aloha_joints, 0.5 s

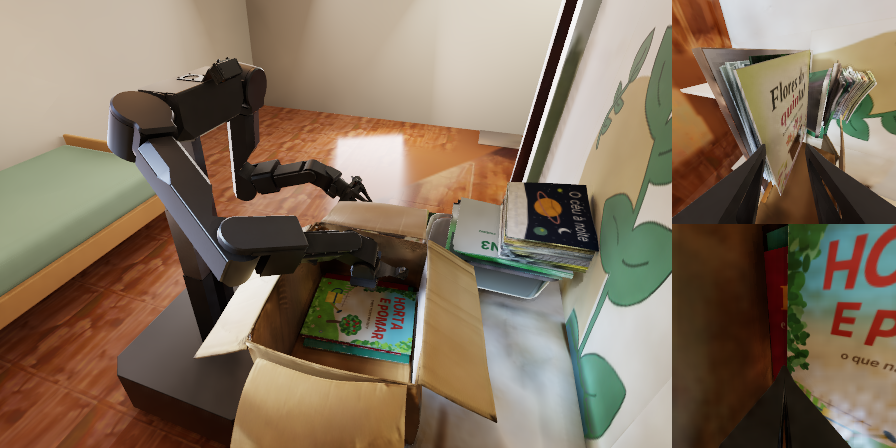R joints -62 23 88 -69 -113 -26 51, 492 -49 58, -5 46 -89, 10 -88 -46, 0. L joints -8 -5 9 114 88 42 -18, 398 256 94, 89 -11 -44, 43 -6 90, 44. Camera 682 -800 768, -29 77 -56, 94 35 0
[-0.135, -0.087, 0.161, 1.997, 1.528, 0.733, -0.321, 0.44, -1.089, 0.398, 1.540, -1.211, -1.966, -0.462, 0.891, 0.00]

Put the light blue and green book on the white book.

[-0.153, -0.079, 0.171, 2.032, 1.537, 0.750, -0.321, 0.45, -1.076, 0.384, 1.518, -1.194, -1.980, -0.439, 0.884, 0.00]
